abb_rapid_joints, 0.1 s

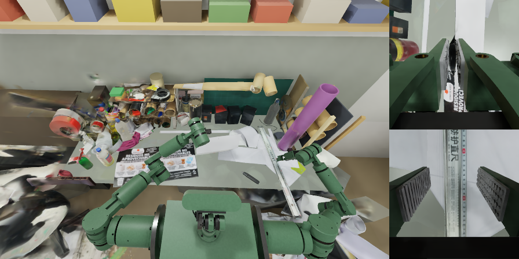R joints 149 -41 45 93 62 -94 -155, 507 -546 114, 32 3 -95, 10 -99 0, 54. L joints -160 -120 139 -68 -24 108 16, 541 4 315, 41 -18 -89, -91 -17 -39, 8. Camera -90 38 1190, 62 3 -79, 4 -100 -1
T_ROB_R: MoveAbsJ [149.5,-41.0,44.7,92.9,61.9,-93.5,-155.2], vmax, fine, tool0;
T_ROB_R: g_MoveTo 54.0;
T_ROB_L: MoveAbsJ [-159.9,-119.9,138.6,-68.4,-24.3,108.2,16.0], vmax, fine, tool0;
T_ROB_L: g_MoveTo 8.3;

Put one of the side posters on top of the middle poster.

T_ROB_R: g_MoveTo 56.3;
T_ROB_L: MoveAbsJ [-165.2,-117.5,135.9,-65.5,-25.0,107.0,20.4], vmax, fine, tool0;
T_ROB_L: g_MoveTo 0.0;
